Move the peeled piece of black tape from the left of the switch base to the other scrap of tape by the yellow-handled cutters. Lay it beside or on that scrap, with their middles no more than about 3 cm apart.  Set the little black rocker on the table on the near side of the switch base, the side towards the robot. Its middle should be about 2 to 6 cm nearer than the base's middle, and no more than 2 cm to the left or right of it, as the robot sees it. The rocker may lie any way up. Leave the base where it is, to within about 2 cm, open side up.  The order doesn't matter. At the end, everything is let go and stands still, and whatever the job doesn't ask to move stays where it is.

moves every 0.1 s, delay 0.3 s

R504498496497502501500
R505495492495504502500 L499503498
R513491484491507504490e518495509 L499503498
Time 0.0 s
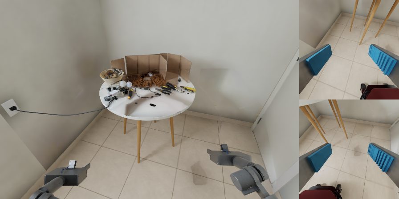C536 R590671366499568573600504499074e598630247 L407685353501566575600498500074e402633231 E500536

R519488478487510505490e524492515 L499502499
R527484472483512505486 L499502498
R531482467480514507488 L500502498
R531480467480515507486
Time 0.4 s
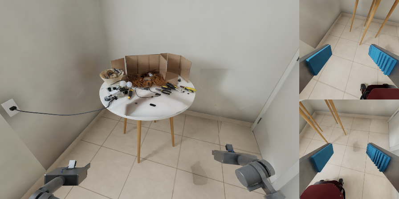C536 R596669360503576565599506489067e601629250 L408684353501566575600498500074e402633231 E500536

R532480466479515507489
R531479467479515507486e518477533
R531479467480515506488e519475530
R528482471482513505488
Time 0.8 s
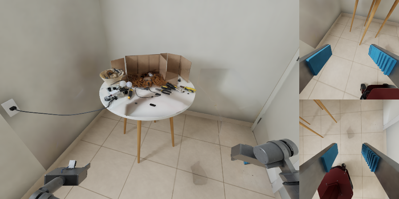C536 R611662346506592538594508466047e608623262 L408685353501566575600498500074e402633231 E500536

R522485476485511505492
R515489484490508504494
R509492490494505502500
R502496496497502501500
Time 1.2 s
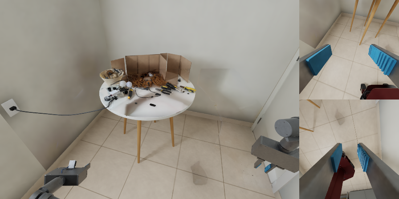C536 R624654332503600509583502445030e614614273 L408685353501566575600498500074e402633231 E500536

R498499500
R497500501
R497500501
R497500501
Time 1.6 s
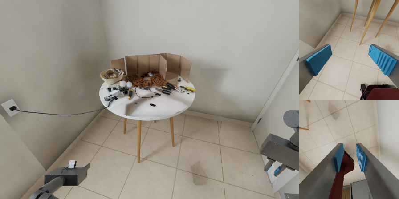C536 R629652327501600500579499439025e617610277 L408685353501566575600498500074e402633231 E500536

R497500501
hold
B505499505
B510498511
B515498514
B517497517
B518497517
B518497517
B518497517
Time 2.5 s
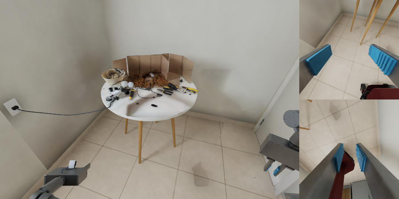C536 R628651328500600500579500439025e617610276 L408685353501566575600498500074e402633231 E500536

B518497517
B517497518
B517497518
B517497518
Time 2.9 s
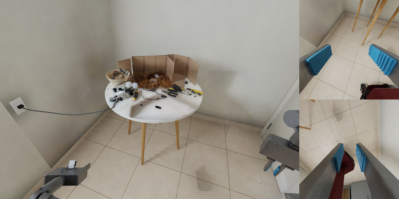C536 R628651328500600500579500439025e617610276 L408685353501566575600498500074e402633231 E500536

B517497517
B518497517
B518496517
B518496517
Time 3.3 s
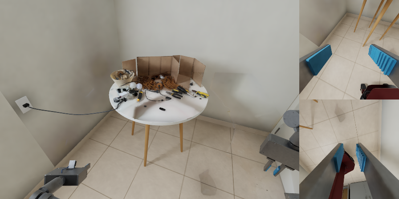C536 R628651328500600500579500439025e617610276 L408685353501566575600498500074e402633231 E500536

B518496518
B517497518
B517497517
B517497517
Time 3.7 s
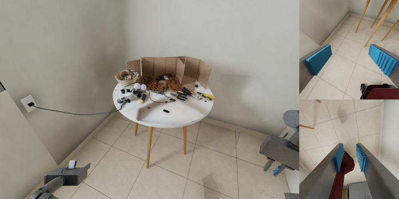C536 R628651328500600500579500439025e617610276 L408685353501566575600498500074e402633231 E500536

B517497517
B518497518
B518497518
B518497518
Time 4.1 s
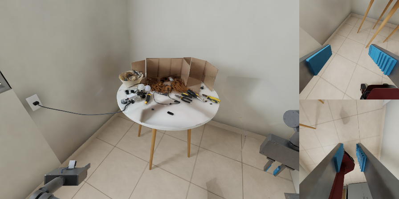C536 R628651328500600500579500439025e617610277 L408685353501566575600498500074e402633231 E500536

B518497517
B517497517
B517497517
B517498517
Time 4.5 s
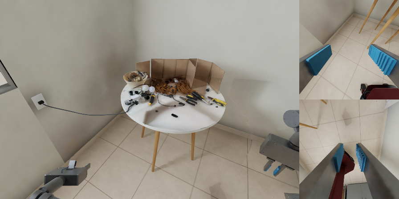C536 R628651328500600500579500439025e617610276 L408685353501566575600498500074e402633231 E500536

B517498518
B518498518
B518498517
B518498517
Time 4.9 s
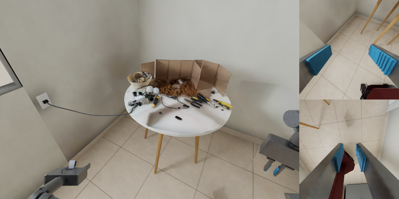C536 R628651328500600500579500439025e617610277 L408685353501566575600498500074e402633231 E500536

B518498517
B518498518
B517498518
B517498517
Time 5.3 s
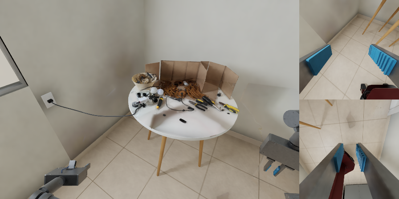C536 R628651328500600500579500439025e617610277 L408685353501566575600498500074e402633231 E500536

B517498517
B518498517
B518498518
B518498518
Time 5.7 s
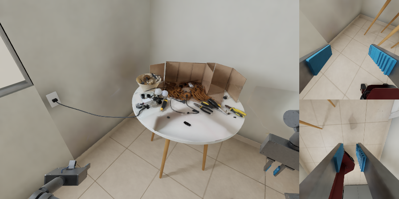C536 R628651328500600500579500439025e617610277 L408685353501566575600498500074e402633231 E500536

B518498517
B518498517
B518498518
B518498518
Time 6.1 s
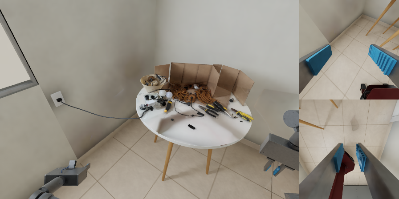C536 R628651328500600500579500439025e617610276 L408685353501566575600498500074e402633231 E500536

B518498518
B518498517
B518498517
B517498517
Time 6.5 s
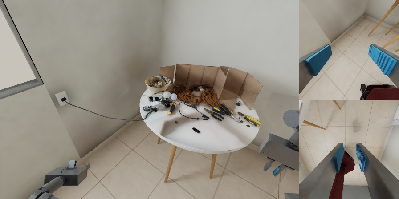C536 R628651328500600500579500439025e617610276 L408685353501566575600498500074e402633231 E500536

B517499517
B517499517
B518498518
B518498518
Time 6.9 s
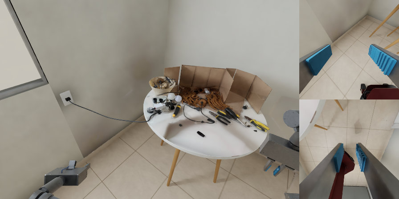C536 R628651328500600500579500439025e617610277 L408685353501566575600498500074e402633231 E500536

B518498518
B518498518
B518498517
B518498517
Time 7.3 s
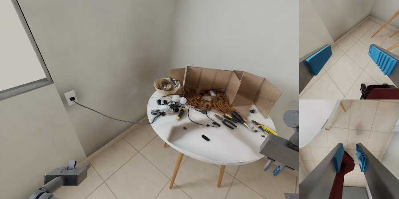C536 R628651328500600500579500439025e617610276 L408685353501566575600498500074e402633231 E500536

B518498517
B518498517
B518498517
B518498517
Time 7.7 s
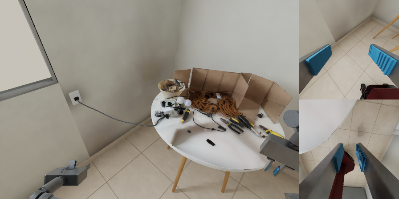C536 R628651328500600500579500439025e617610276 L408685353501566575600498500074e402633231 E500536

B518498518
B518498518
B518498518
B518498518
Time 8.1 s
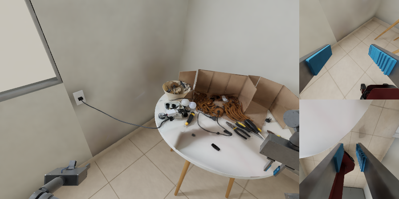C536 R628651328500600500579500439025e617610277 L408685353501566575600498500074e402633231 E500536

B518498517
B517498517
B517498517
B517498517
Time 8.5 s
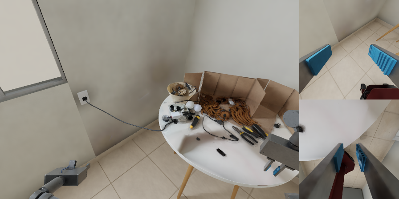C536 R628651328500600500579500439025e617610276 L408685353501566575600498500074e402633231 E500536

B518498517
B518498518
B518498518
B518498518
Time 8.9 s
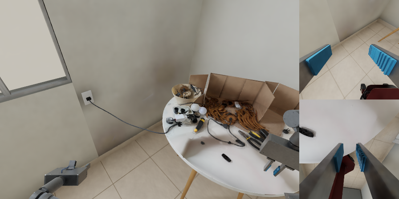C536 R628651328500600500579500439025e617610277 L408685353501566575600498500074e402633231 E500536

B518498517
B518498517
B518498517
B518498517
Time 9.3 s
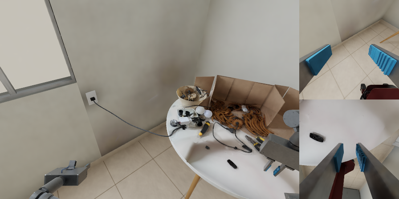C536 R628651328500600500579500439025e617610276 L408685353501566575600498500074e402633231 E500536

B518498518
B518498518
B518497517
B518497517
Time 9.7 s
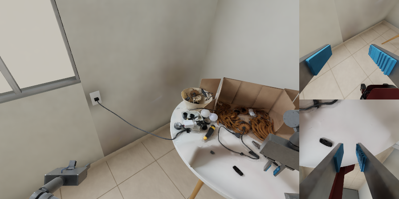C536 R628651328500600500579500439025e617610277 L408685353501566575600498500074e402633231 E500536

B518497517
B518498518
B518498518
B518498518
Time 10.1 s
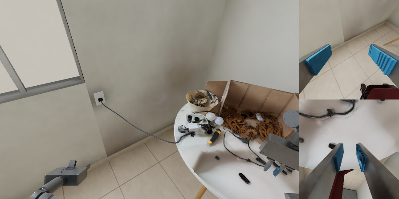C536 R628651328500600500579500439025e617610277 L408685353501566575600498500074e402633231 E500536

B518498518
B518498517
B513499512
B508499507
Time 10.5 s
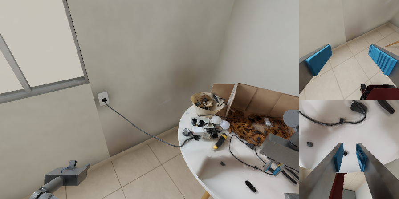C536 R628651328500600500579500439025e617610276 L408685353501566575600498500074e402633231 E500536

hold
hold
hold
hold
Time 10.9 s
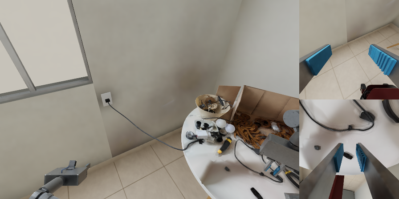C536 R628651328500600500579500439025e617610276 L408685353501566575600498500074e402633231 E500536

E209551
E209551
E255519
E324502
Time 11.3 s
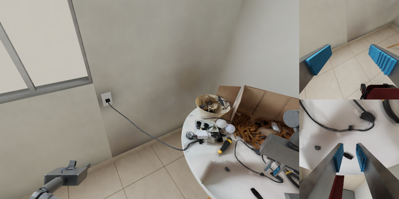C539 R620650337500600500584500446025e613609285 L398683345496566575600498508074e402632223 E494537

E397501
E469500
hold
hold
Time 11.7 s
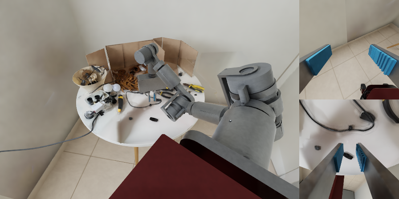C546 R494648391500600500596500529025e530606352 L346681226440566545558498581074e442630151 E447546

hold
R499505505
R497511511
R493521520
R491528528
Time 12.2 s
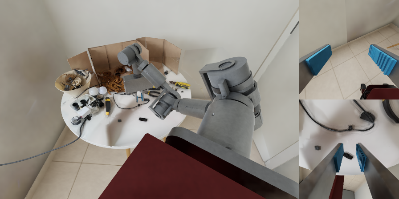C546 R485648391500600500594500535025e522606354 L346681217437566541553498585074e447630147 E442546

R494529523
R496529516
R498520507
R500510501
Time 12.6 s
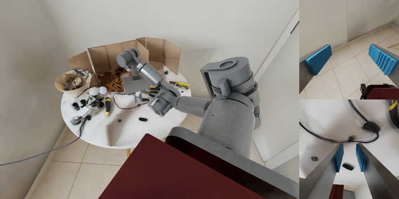C546 R482658399500600500594500535025e522604356 L346681217437566541553498585074e447630147 E442546

R500504500
hold
hold
hold
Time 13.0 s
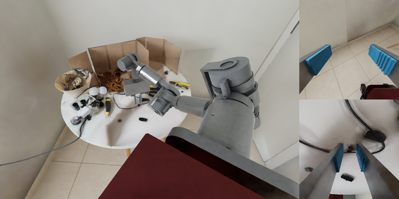C546 R481665403500600500594500534025e521604356 L346681217437566541553498585074e447630147 E442546

R500505500
R501510501
R502510500
R501508499
R500505499
R500503499
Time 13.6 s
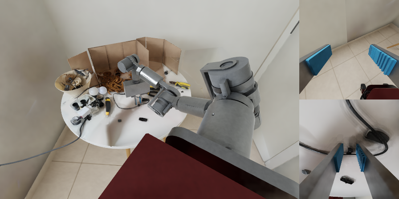C546 R481667403500600500594500534025e522604356 L346681217437566541553498585074e447630147 E442546

R500502500
Re505500502
Re505500502
hold
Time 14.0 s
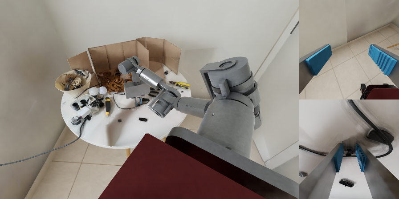C546 R481669403500600500594500535025e522605355 L346681217437566541553498585074e447630147 E442546

hold
hold
R500500500500500500495
R500500500500500500495
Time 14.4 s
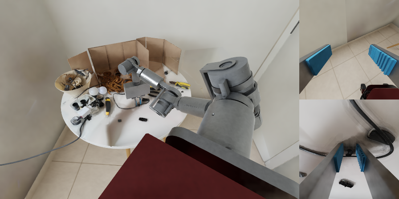C546 R481670402500600500593500535025e523605356 L346681217437566541553498585074e447630147 E442546

R500500500500500500494
R501500500500500500494
R500500500500500500494
R500500500500500500494
R500500500500500500495
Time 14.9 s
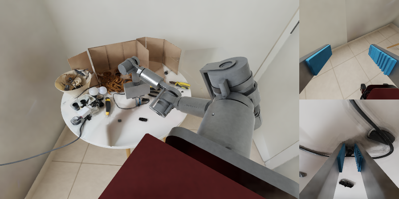C546 R481669402500600500593500535017e523605356 L346681217437566541553498585074e447630147 E442546

R500501500500500500495
R499501501500500500495
R499500503500500500507
R498500505
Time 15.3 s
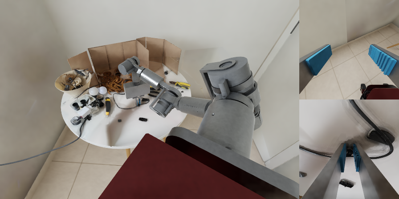C546 R481669402500600500593500535014e523605356 L346681217437566541553498585074e447630147 E442546

R497500506
R498498505
R499496504
R499493502
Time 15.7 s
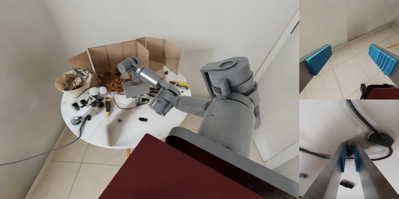C546 R480669404500600500594500535014e522604357 L346681217437566541553498585074e447630147 E442546

R500490501
R501480496e507498505
R502471493e508498506
R509481473500504500500
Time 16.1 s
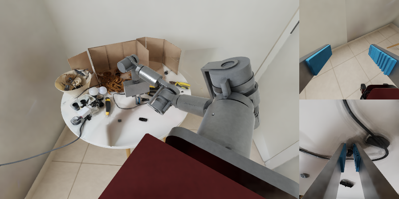C546 R480668405500600500594500535014e521602357 L346681217437566541553498585074e447630147 E442546

R515494453500508500500
R518502445500507500500
R516503446500507500500
R516505446499508499500
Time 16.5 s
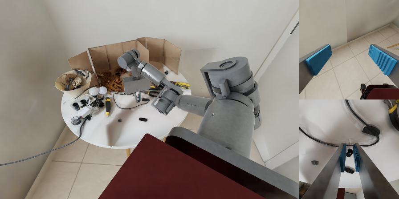C546 R482658397499600501595500531014e525605356 L346681217437566541553498585074e447630147 E442546

R516505447499508500500
R511511461500505500500
R507517475
R504515488
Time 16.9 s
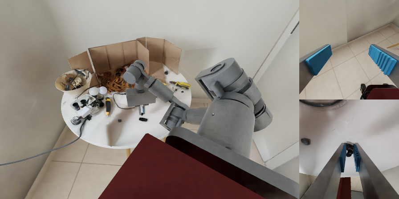C546 R489659373499600501598500519014e533617344 L346681217437566541553498585074e447630147 E442546

R501509497
R500504500
hold
hold
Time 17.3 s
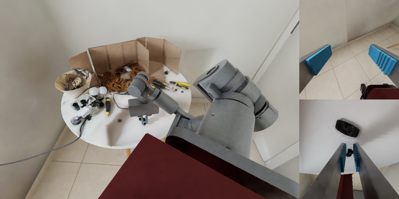C546 R492665364500600500599500516014e537622336 L346681217437566541553498585074e447630147 E442546

hold
R500505500
R501509501500501500500
R501509501
R500507500
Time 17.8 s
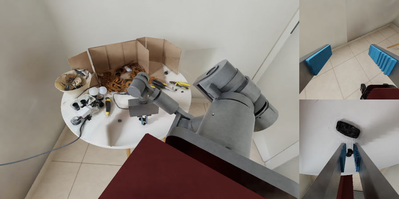C546 R492665364499600501599501515014e537623336 L346681217437566541553498585074e447630147 E442546

R500505500
R500504500
R500502500500500500514
R500500500500500500510
